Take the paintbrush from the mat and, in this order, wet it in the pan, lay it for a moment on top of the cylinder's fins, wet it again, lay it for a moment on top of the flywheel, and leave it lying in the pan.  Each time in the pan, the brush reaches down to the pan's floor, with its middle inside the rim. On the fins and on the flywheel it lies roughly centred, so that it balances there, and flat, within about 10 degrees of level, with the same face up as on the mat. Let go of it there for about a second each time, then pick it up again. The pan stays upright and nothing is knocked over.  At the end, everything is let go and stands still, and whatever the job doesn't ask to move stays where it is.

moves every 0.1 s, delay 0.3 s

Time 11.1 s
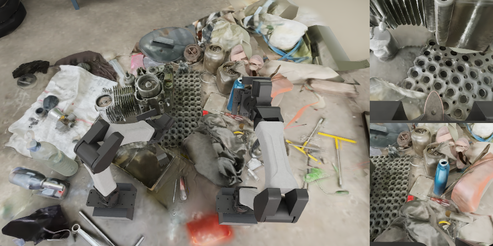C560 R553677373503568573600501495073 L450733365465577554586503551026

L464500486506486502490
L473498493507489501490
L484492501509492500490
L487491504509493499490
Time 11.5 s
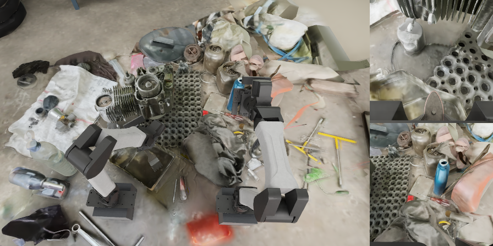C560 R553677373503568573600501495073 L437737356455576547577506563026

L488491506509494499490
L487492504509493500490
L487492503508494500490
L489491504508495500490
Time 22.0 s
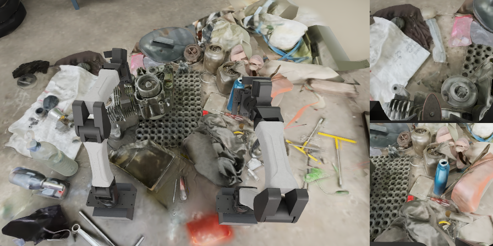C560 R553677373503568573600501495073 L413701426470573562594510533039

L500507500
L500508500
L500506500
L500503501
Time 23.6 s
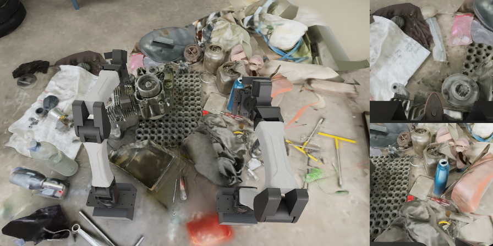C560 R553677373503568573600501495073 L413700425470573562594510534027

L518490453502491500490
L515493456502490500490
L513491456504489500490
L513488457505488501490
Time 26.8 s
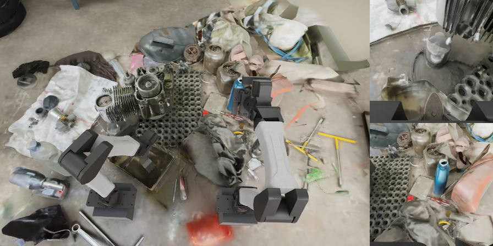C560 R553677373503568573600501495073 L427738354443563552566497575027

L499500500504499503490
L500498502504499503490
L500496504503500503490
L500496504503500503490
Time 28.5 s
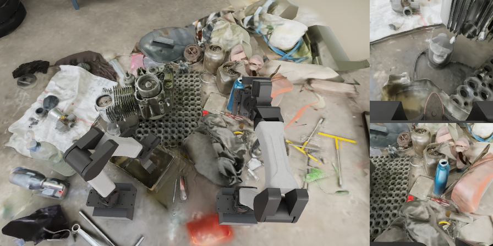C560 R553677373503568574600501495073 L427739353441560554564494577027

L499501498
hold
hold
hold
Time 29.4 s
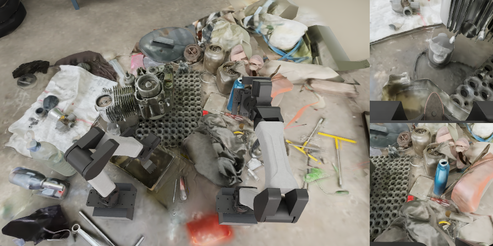C560 R553677373503568574600501495073 L427741353440560553564498576027

L500525503506499499490
L501523504506499499490
L501520503507499499490
L501517503506500499490
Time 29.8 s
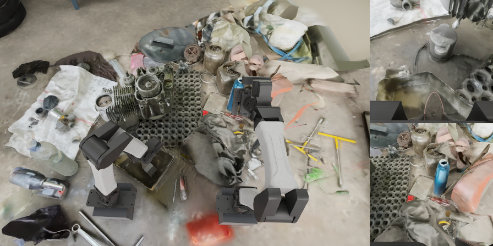C560 R553677373503568574600501495073 L427750352438559552565500576027

L501515503506500498490
L501510503505500498490
L501506502505500497490
L500486504504500497490
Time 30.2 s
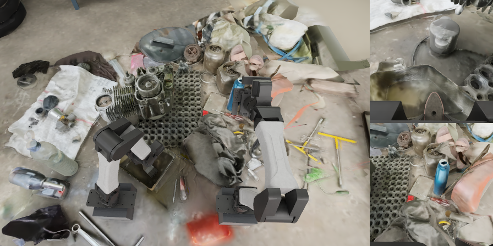C560 R553677373503568574600501495073 L427756352437557553565500576027

L499470505503500496490
L500447510501501495490
L499433511498503496490
L499432512494508499490
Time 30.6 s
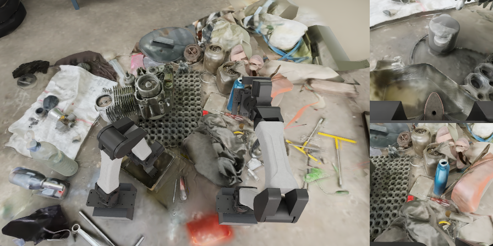C560 R553677373503568574600501495073 L428754354439557555565496576027

L504435515491513501490
L509440518490518503490
L511443521490521504490
L513443523490523505490
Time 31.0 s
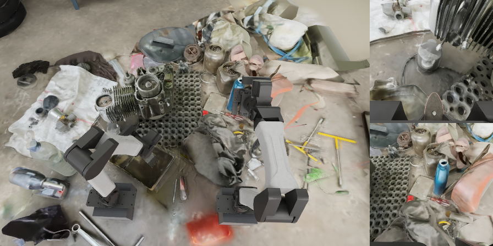C560 R553677373503568574600501495073 L430731362444557561567487573027

L515441526491523504490
L516439527493524504490
L517438528494524503490
L516439528494525503490
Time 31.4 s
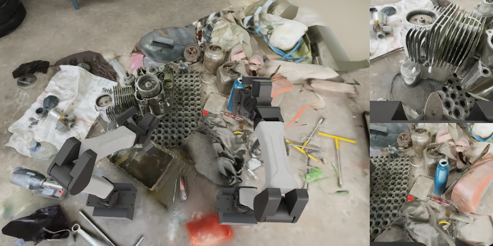C560 R553677373503568574600501495073 L436712371454558567579492560027

L516440530495525503490
L513453532495524503490
L511468532493522504490
L508486533492520505490
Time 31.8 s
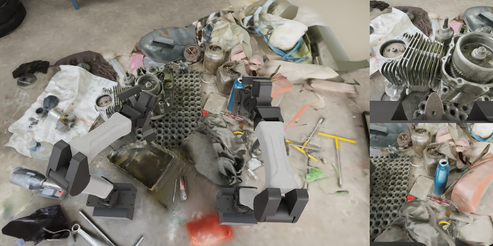C560 R553677373503568574600501495073 L442689383468557576590493543027

L508493534493519504490
L506496537495518503490
L506497540496517502490
L505498543498516501490
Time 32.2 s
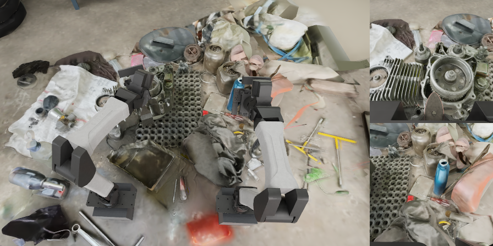C560 R553677373503568574600501495073 L445679395479558579596496529027

L505500545499515500490
L504501546499515500490
L504499548501515499490
L504498548501515499490
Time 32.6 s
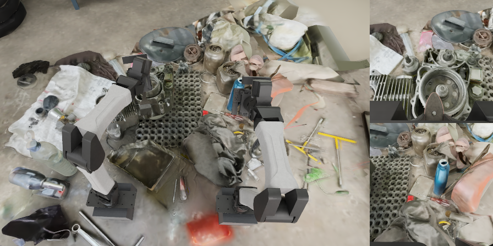C560 R553677373503568574600501495073 L446680408487561578598499517027

L504498547501515499490
L504498533501512499490
L503503526500511500490
L502506522499510500490
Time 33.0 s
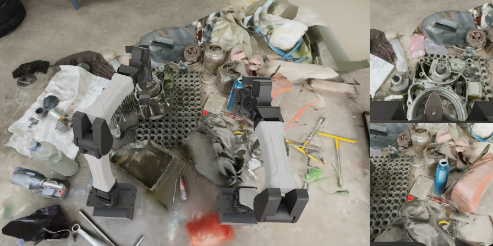C560 R553677373503568574600501495073 L447680423495561579600498508027

L501506526499509500490
L498506519499507500490
L497510512498506501490
L497512507497505501490
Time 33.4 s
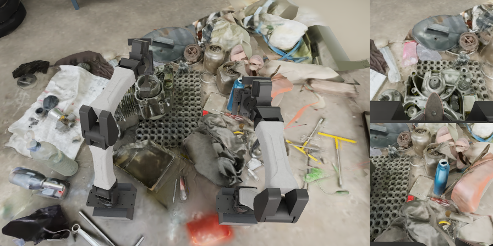C560 R553677373503568574600501495073 L449681432501560580600497501027

L498512508498505500490
L498512508498504500490
L497511507499504500490
L496509508499503500490
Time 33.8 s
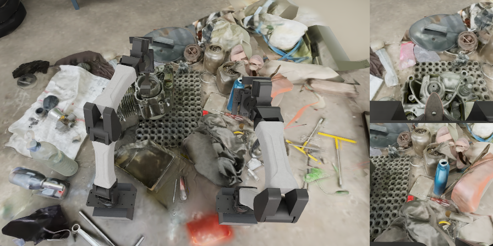C560 R553677373503568574600501495073 L449683435503562579600498498027

L496508509500503500490
L496508510500503499490
L496506508500503499490
L497503508501503499490
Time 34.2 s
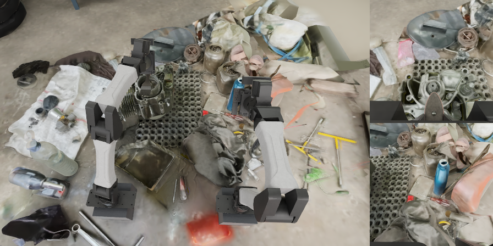C560 R553677373503568574600501495073 L449687436503563578600499497027

L497499507502503499490
L497498506502503499490
L497497506502503499490
L497497506502503500490
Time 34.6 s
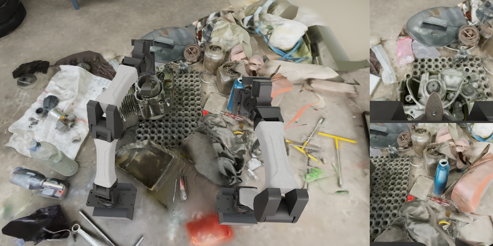C560 R553677373503568574600501495073 L449689436503564577600498497026

L497497506502502500523
L499497506502501500523
L501498505502501499522
L502500503
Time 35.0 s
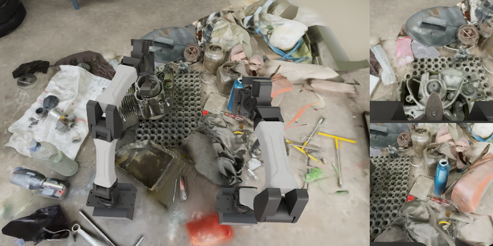C560 R553677373503568574600501495073 L448689436504564576600498496027

L501502501
L500504500
L499504499
L499504499
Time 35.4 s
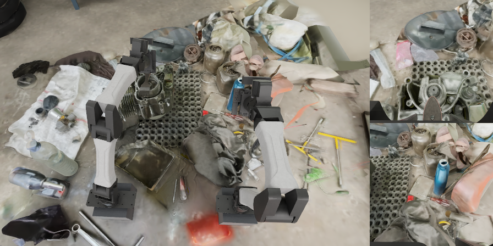C560 R553677373503568574600501495073 L448687438506562578600497495049

L499503499
L499502499
L499502499
L499502499
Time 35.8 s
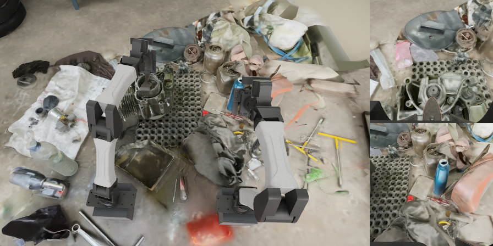C560 R553677373503568574600501495073 L448688438506563578600498495049

L499502499
L500502499
L500502499
L500502499
L500502499
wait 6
L500505499499500501493
L500508499499500501493
L500509499499500500492
L500509499
L501505500501500500460
L501500502502500500469
L501498502502500500473
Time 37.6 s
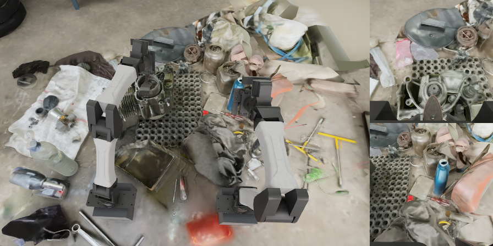C560 R553677373503568574600501495073 L448690437505564576600498495031

L501499501501500500474
L501499500501500500474
L501484497502500500490
L501468493503500500490
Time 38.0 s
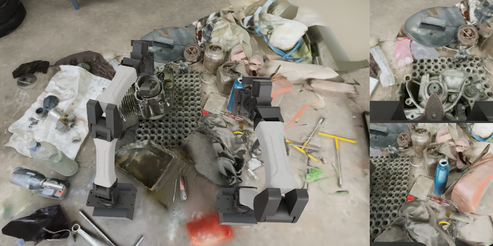C560 R553677373503568574600501495073 L448691438505564577600498495027

L500457482504499500490
L499447472504497500490
L497448459505493499490
L498454450505490499490
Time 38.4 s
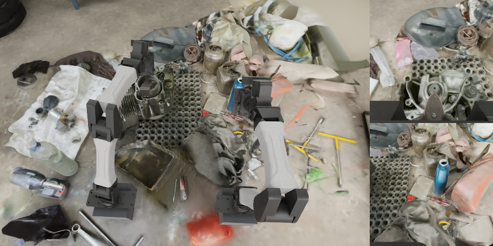C560 R553677373503568574600501495073 L448691437505564577600498495027

L498466446504488499490
L499473452505486499490
L497479455505485499490
L495478457506485499490
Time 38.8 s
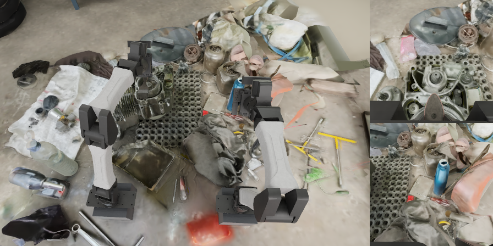C560 R553677373503568574600501495073 L447683424501565576600498500027

L494476457507484499490
L494474457508484499490
L493477456508484498490
L492482455507484498490
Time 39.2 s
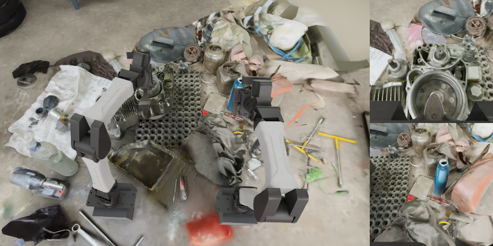C560 R553677373503568574600501495073 L447685409492567574599500510027

L489492456506483499490
L487498457505483499490
L485507460504483500490
L483511463504483500490
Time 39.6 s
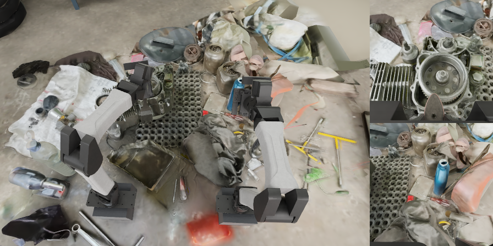C560 R553677373503568574600501495073 L447684396484564575597498522027

L482514468505483500490
L483516472506483499490
L484516476508484499490
L486515480509485498490
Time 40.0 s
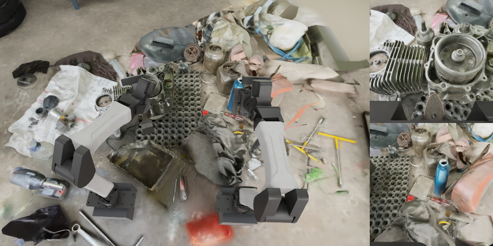C560 R553677373503568574600501495073 L443693383473565571594500535027

L488515483510485498490
L489514485511485497490
L490515486511485497490
L490515486511486497490
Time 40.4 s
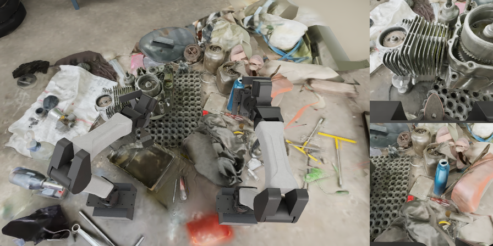C560 R553677373503568574600501495073 L437706373463566565588503547027

L490515487511486497490
L491516487512486498490
L491518488511486498490
L492520488511486498490
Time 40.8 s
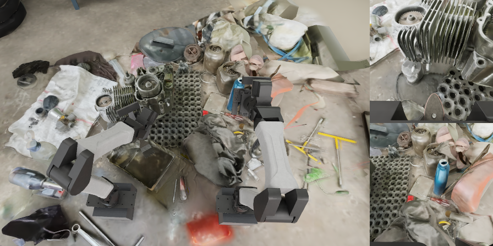C560 R553677373503568574600501495073 L433717366455565561582503557027

L491524488510486498490
L491527487509487499490
L492529489508488499490
L495529493509489499490
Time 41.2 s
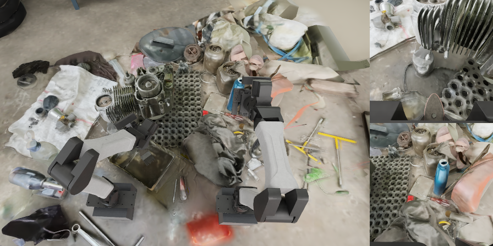C560 R553677373503568574600501495073 L429727359448563557574501567027

L498531499509491498490
L501532504510494498490
L504532510510496497490
L508531514511498497490
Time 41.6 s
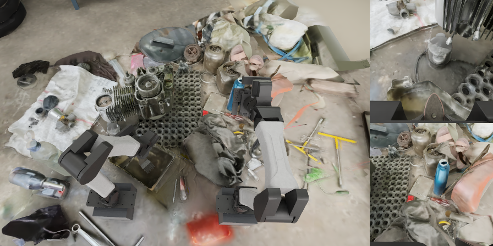C560 R553677373503568574600501495073 L425740351441562551567503574027

L510524518511499496490
L511518519511499496490
L511513518510500497490
L510512517509500497490
